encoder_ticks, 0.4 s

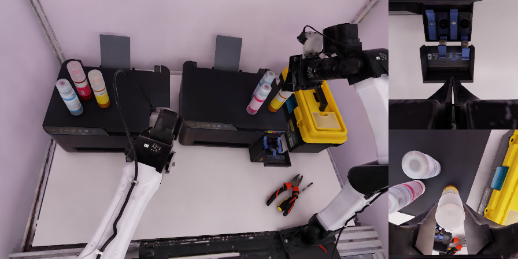R joints 6 108 128 -73 -1 0, 429 -263 310, 60 7 -80, 11 -99 -1, 37. L joints -29 82 74 -55 -10 -18, 288 172 190, 49 -7 -87, -14 -99 0, 0. Camera 36 211 821, 46 -22 -86, -20 -97 15
2111,3277,3504,1220,2038,2048,37,1723,2979,2890,1428,1929,1845,0

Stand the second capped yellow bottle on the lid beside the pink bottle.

2109,3304,3481,1202,2039,2050,0,1723,2979,2890,1428,1929,1845,0
